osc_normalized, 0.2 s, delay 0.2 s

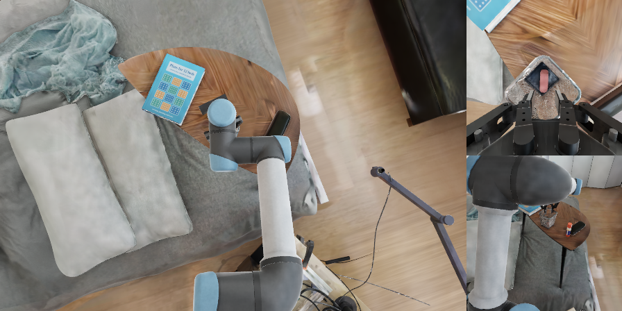R 581 -371 103, 0 1 -100, -33 -94 0, 31. Camera 401 -231 1361, 8 -8 -99, -71 -70 0

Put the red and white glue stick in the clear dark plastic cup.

[-0.297, -0.140, 0.003, 0.005, 0.004, 0.000, -0.01]
